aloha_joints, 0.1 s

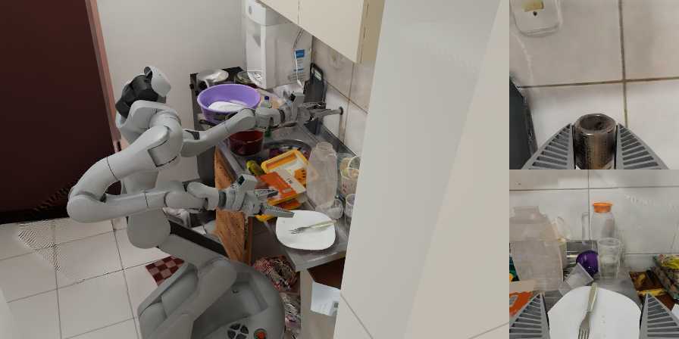R joints -143 4 8 -166 5 -25 7, 359 -254 184, 93 1 -36, 1 -100 -1, 119. L joints 56 2 13 -106 -4 38 24, 772 221 257, 97 20 -13, 19 -98 -10, 50. Camera -221 -1446 1234, 30 77 -56, 93 -37 0
[0.973, 0.040, 0.219, -1.850, -0.063, 0.669, 0.418, 0.42, -2.492, 0.072, 0.145, -2.896, 0.092, -0.428, 0.115, 0.99]

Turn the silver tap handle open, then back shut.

[0.984, 0.067, 0.201, -1.876, -0.073, 0.679, 0.386, 0.38, -2.492, 0.072, 0.145, -2.896, 0.092, -0.428, 0.115, 0.99]
